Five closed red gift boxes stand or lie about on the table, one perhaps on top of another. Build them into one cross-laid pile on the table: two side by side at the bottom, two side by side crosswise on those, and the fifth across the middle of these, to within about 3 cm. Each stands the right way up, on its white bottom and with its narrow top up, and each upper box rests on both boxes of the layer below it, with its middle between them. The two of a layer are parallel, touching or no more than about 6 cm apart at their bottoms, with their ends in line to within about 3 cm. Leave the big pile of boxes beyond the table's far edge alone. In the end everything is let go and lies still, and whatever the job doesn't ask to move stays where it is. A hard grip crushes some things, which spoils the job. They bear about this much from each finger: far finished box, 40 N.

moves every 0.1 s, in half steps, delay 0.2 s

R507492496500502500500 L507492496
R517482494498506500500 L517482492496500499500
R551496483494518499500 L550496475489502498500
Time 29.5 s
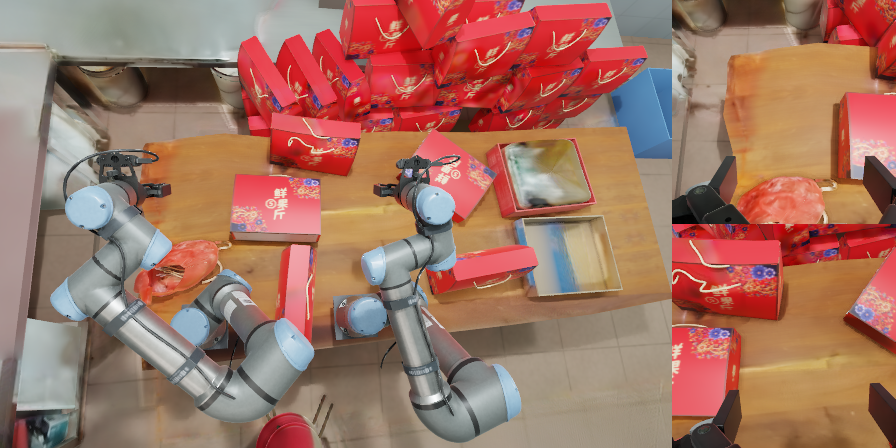C574 R574744344498588548600500505087 L401744334496588547600501507087

R578518475490528500500 L575518461484504500500
R605550465488536501500 L601550447477506499500
R612564461486538503500 L608564444475506499500
R616576460486540503500 L612574441475506497500
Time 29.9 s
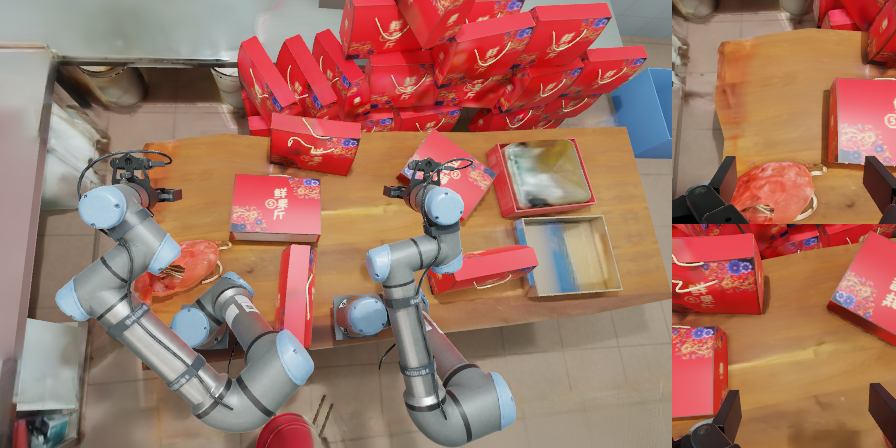C574 R584745340503590544600499493087 L411744329497591541600501505087

R616576460486540503500 L608576440477506499500
R614576461487540505500 L605576438477506499500
R616574458487540505500 L605576436477506499500
R616574458487540507500 L604572434477506499500
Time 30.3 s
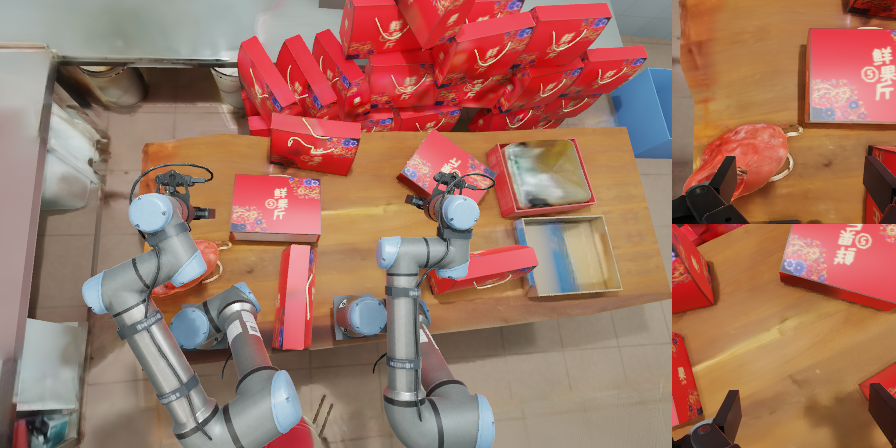C574 R605758333512593534595500469087 L431758319499597526600501501087

R616572458487540507500 L602570433480504500500
R618570458490542508500 L602566431482504500500
R618566458490542508500 L603566428484504500500
R621564455490542508500 L603560428485504499500
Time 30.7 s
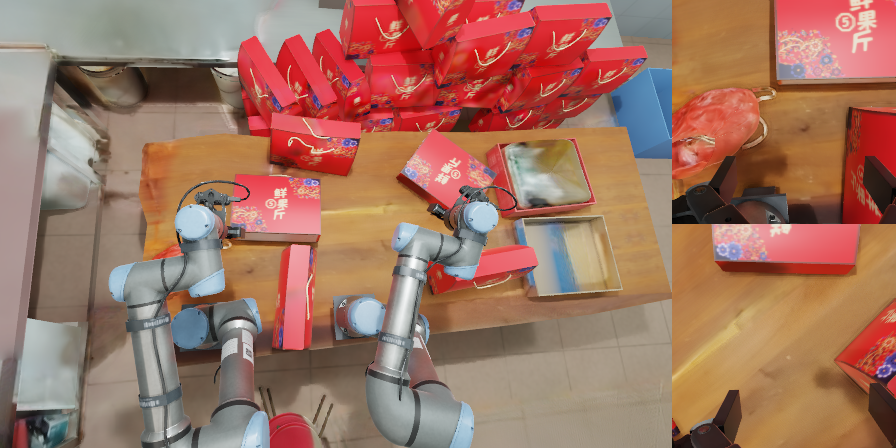C574 R629773324515596522582500443087 L452772305500599512600500498087

R621558455488542511500 L603558426488502501500
R625552452490544510500 L601554427490502502500
R625548454490544512500 L602552424492502502500
R627546452492544512500 L603550426
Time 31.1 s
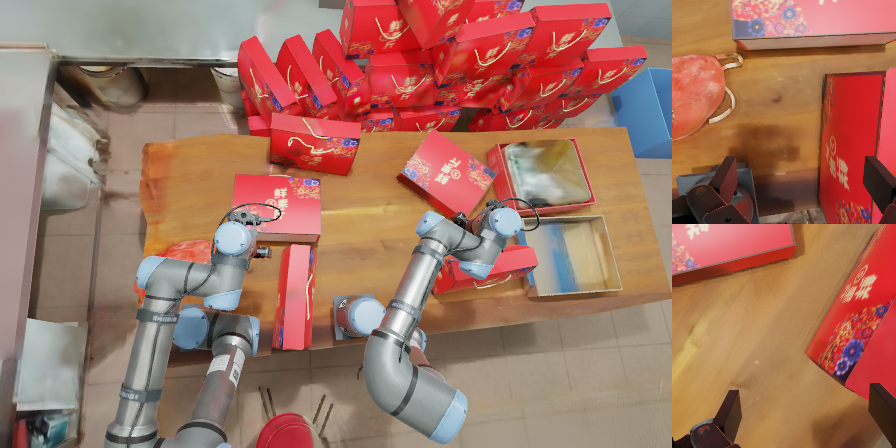C574 R648783317514598512566500425087 L469781294500600504600500496087

R629544453493544514500 L603550426496500499500
R627546452495542513500 L601556427
R623550455495540513500 L599560427
R604556459496534511500 L584566437
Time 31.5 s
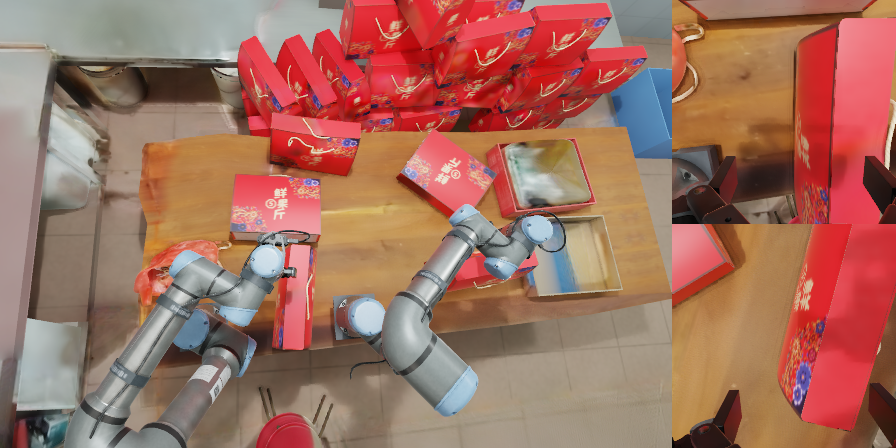C574 R671791308508600504543500410087 L487790280500600501600500495087

R589560466496530509500 L572566445498502500500
R561560479499520506500 L547564463
R542558487499514504500 L533560474
R519542494500506502500 L516544488
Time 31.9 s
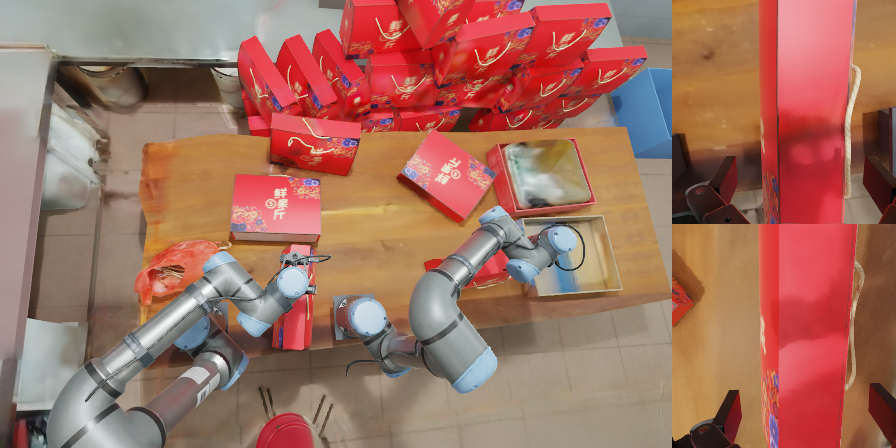C574 R689802301501600500523500403087 L502802269500600501600500495087

R507532496 L509532494
R502514500 L502514498
R500508500 L500508498
hold
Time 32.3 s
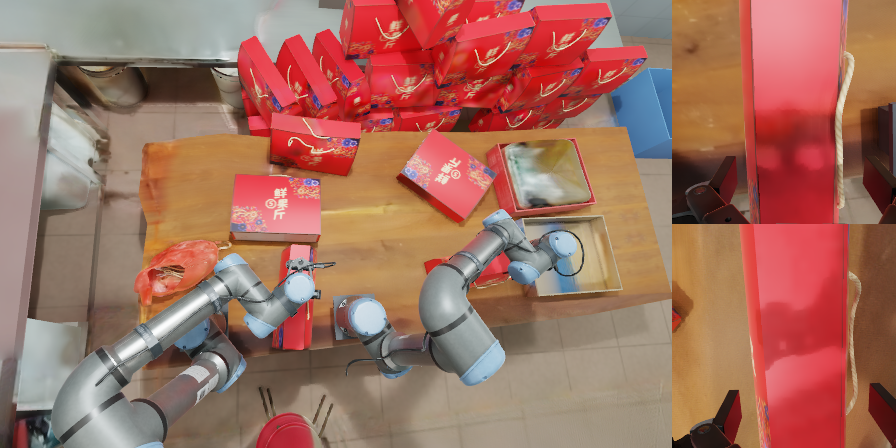C574 R693809300500600500519500402087 L506809267500600500600500494087

hold
L500504500
L500508500
L500516500
L500522500
L498526498
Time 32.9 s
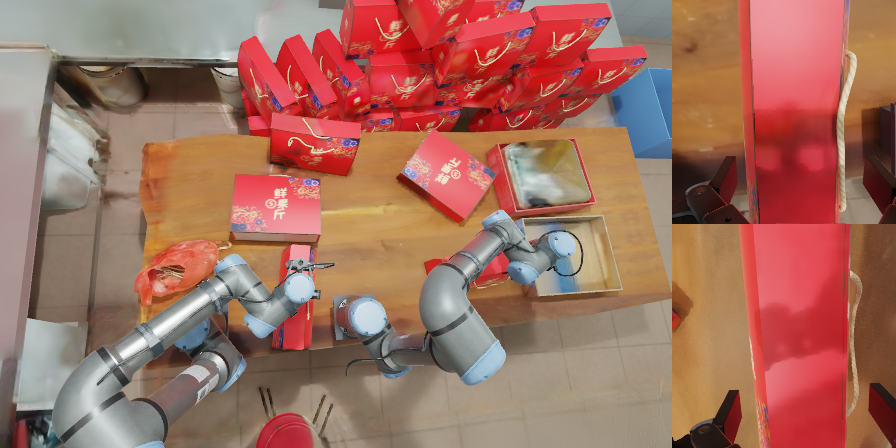C574 R693809300500600500519500402087 L506811267500600500600500494087

L498526500
L498520500
L500514500
L500506500
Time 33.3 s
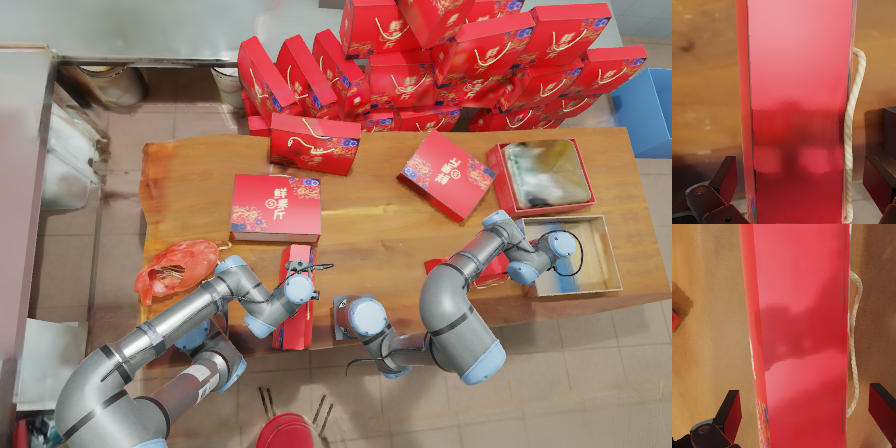C574 R693809300500600500519500402087 L505815267500600500600500494087

hold
hold
hold
L500502500
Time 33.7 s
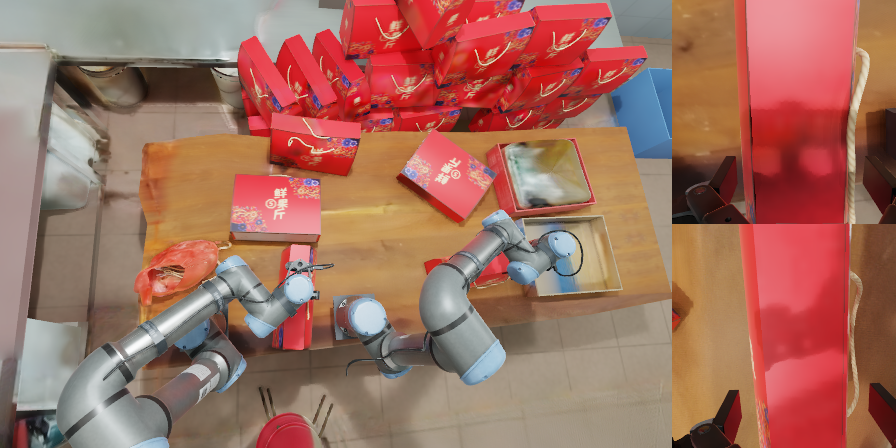C574 R693809300500600500519500402087 L505816267500600500600500494087

L500504500
L500506500
L500506500
L500506500
L500506500
L500506500
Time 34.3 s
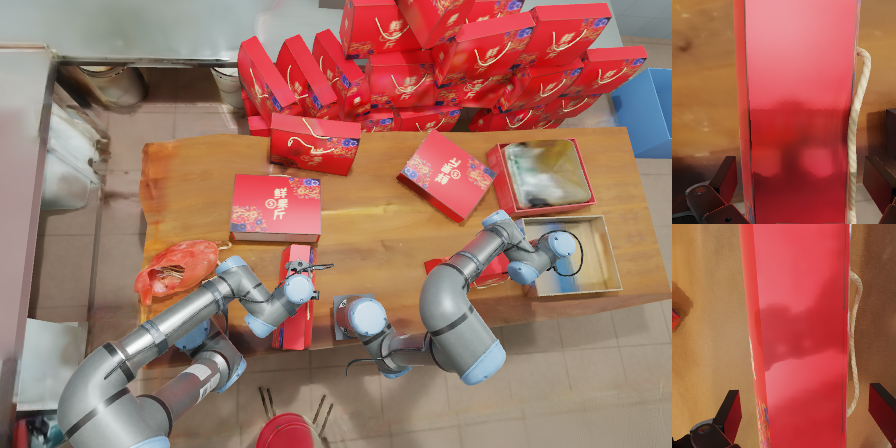C574 R693809300500600500519500402087 L505817267500600500600500494087

L500506500
L500506500
L500506500
L500506500
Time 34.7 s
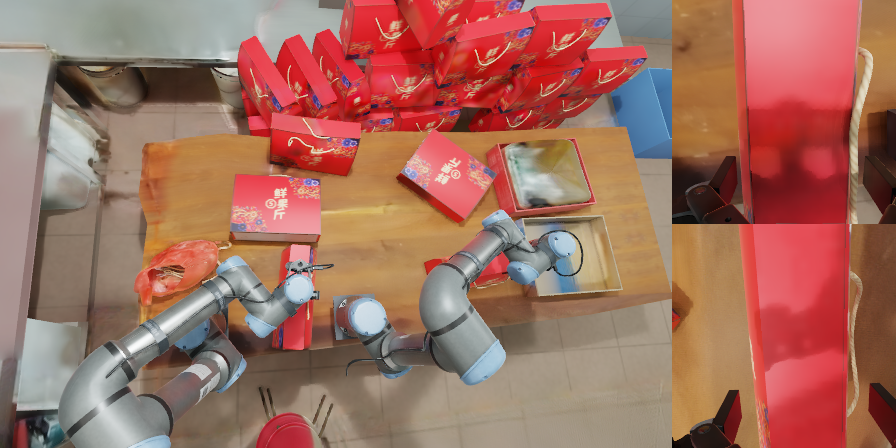C574 R693809300500600500519500402087 L505818267500600500600500494087

L500506500
L500506500
L500506498
L500506498
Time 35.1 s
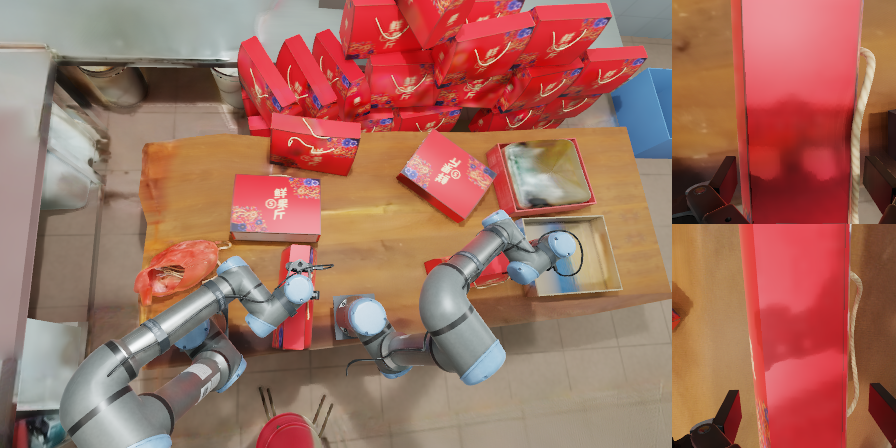C574 R693809300500600500519500402087 L505819267500600500600500494087

L500506500
L500506500
L500506500
L498506500
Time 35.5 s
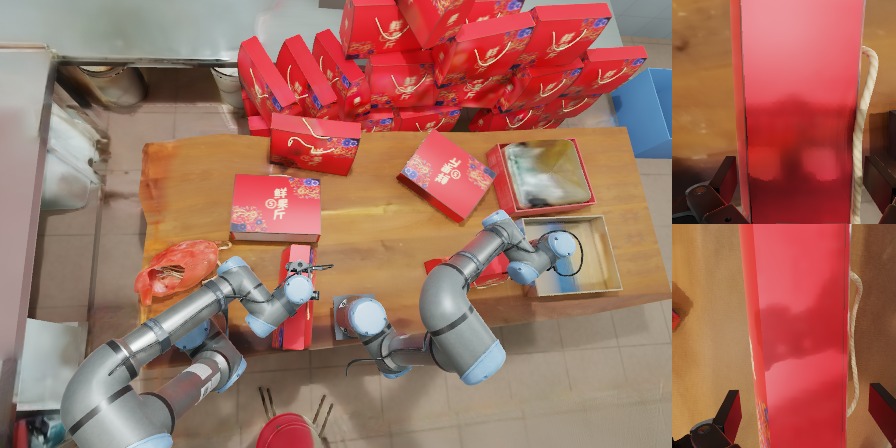C574 R693809300500600500519500402087 L505820267500600500600500494087

L500506500
L500506500
L500506500
L500506498
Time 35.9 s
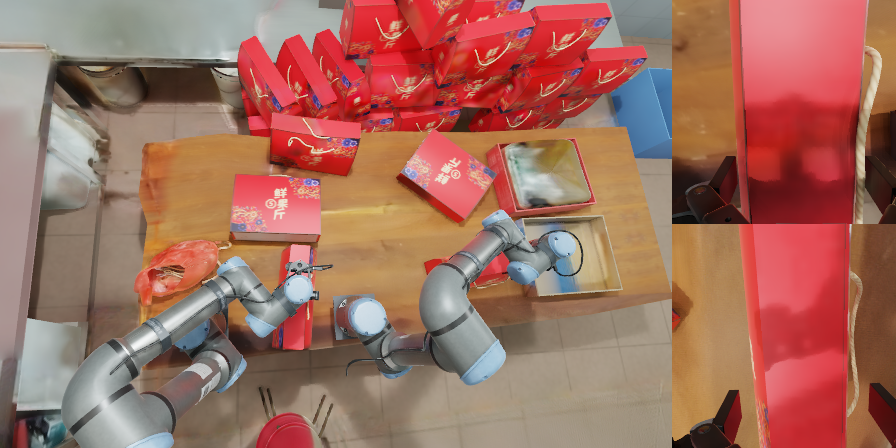C574 R693809300500600500519500402087 L505821267500600500600500494087

L500506500
L500506500
L500506500
L500506500
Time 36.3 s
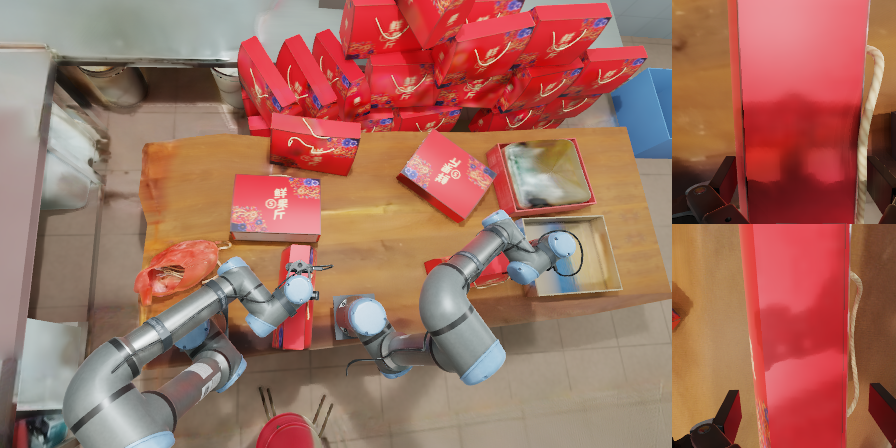C574 R693809300500600500519500402087 L505822267500600500600500494087

L500506500
L500506500
L498506498
L500506500
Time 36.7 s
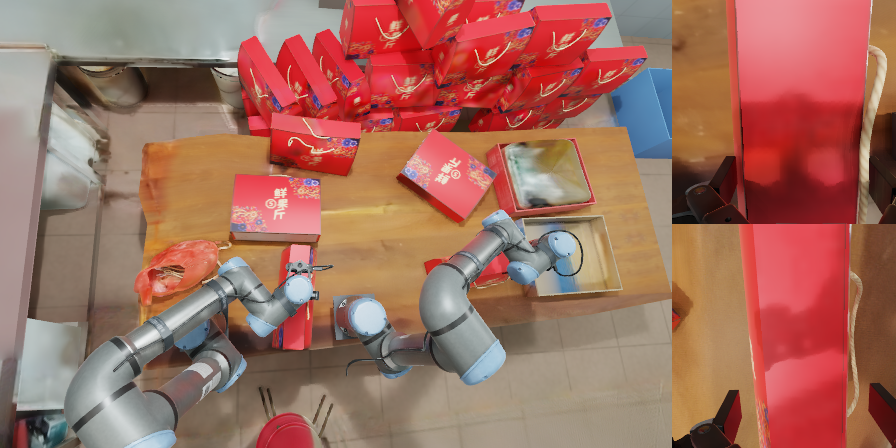C574 R693809300500600500519500402087 L505823267500600500600500494087

L500506500
L500504500
hold
hold
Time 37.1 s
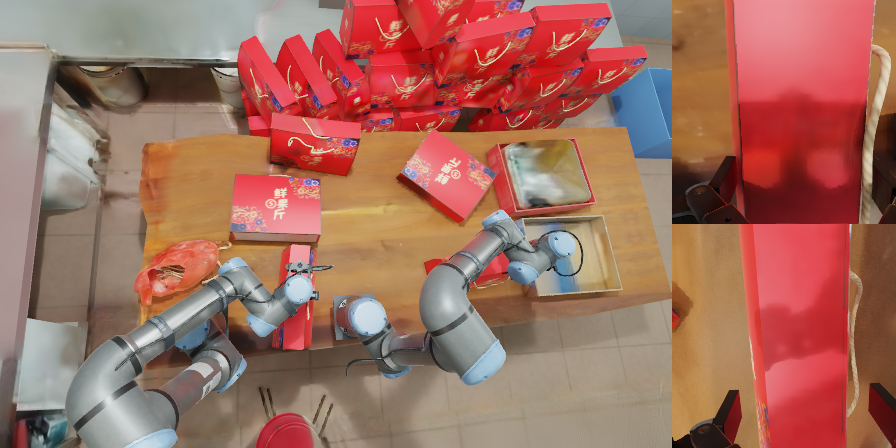C574 R693809300500600500519500402087 L505824267500600500600500494087

hold
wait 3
L500498500500500500460
L500498500500500500460
L500498500500500500460
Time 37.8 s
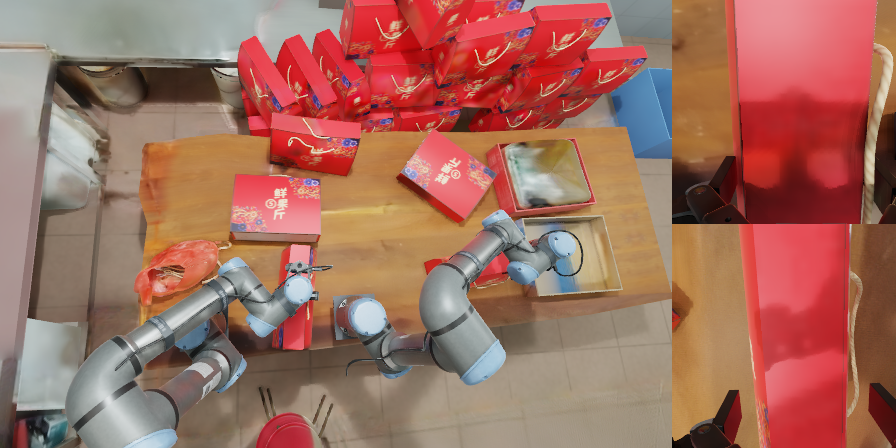C574 R693809300500600500519500402087 L505824267500600500600500494087

L500498502500500502460
L500498502500500502460
L500496502500500500460
L500496500500500500460
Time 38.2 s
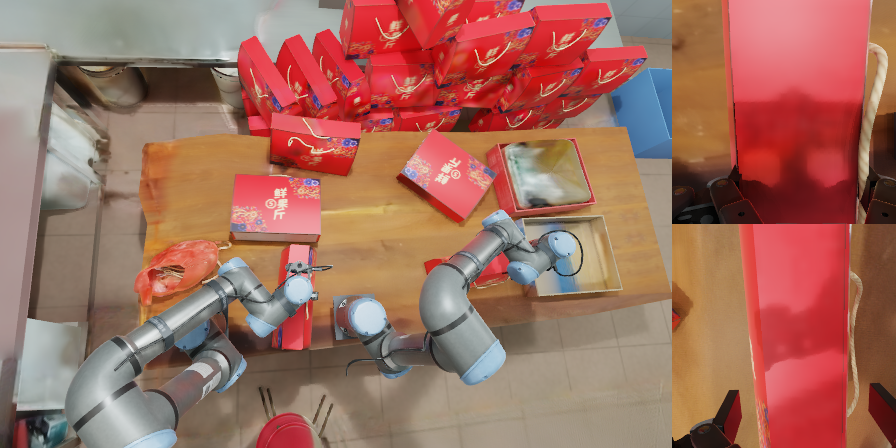C574 R693809300500600500519500402087 L505824267500600500600500494070

hold
hold
hold
hold
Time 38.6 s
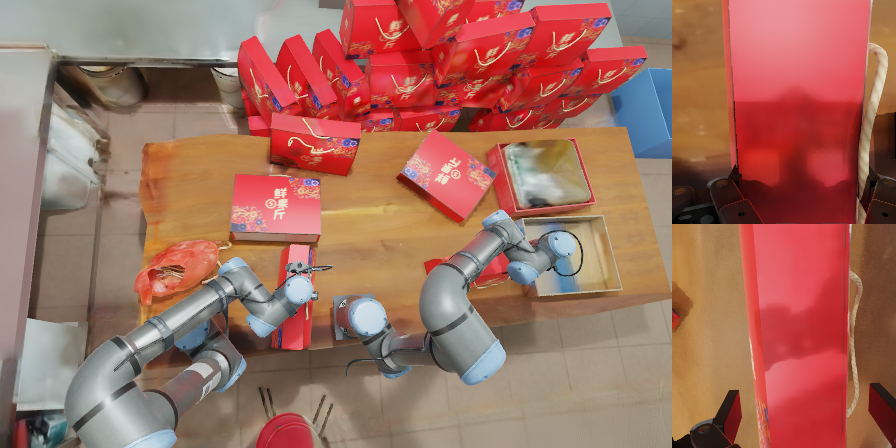C574 R693809300500600500519500402087 L505824267500600500600500494070

L500488502
L500476502
L501438504
L501410506
L501376514
